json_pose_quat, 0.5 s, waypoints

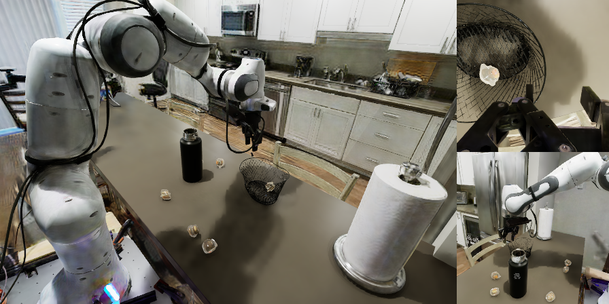R 644 22 166, 8 -2 -100, 36 93 1, 57. Camera -15 -498 594, 62 62 -48, 72 -70 4
{"arm": {"position": [0.644, 0.022, 0.166], "rotation": [0.043, 0.183, 0.982, -0.002], "gripper": 0.057}}

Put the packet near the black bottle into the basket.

{"arm": {"position": [0.610, 0.235, 0.160], "rotation": [0.014, 0.274, 0.962, -0.003], "gripper": 0.058}}
